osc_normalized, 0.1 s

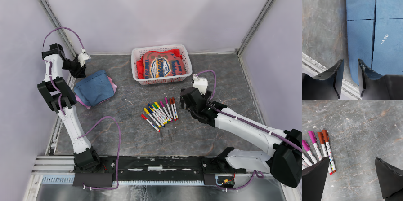R 285 -172 141, 79 -11 -61, -13 -99 1, 81. L 527 458 76, 41 -41 -81, -83 -53 -15, 25. Camera -114 18 863, 49 2 -87, 0 -100 -2

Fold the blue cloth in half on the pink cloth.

[0.000, 0.000, 0.000, 0.000, 0.000, 0.000, -1.00, 0.004, 0.002, -0.015, 0.000, 0.000, 0.000, 0.36]
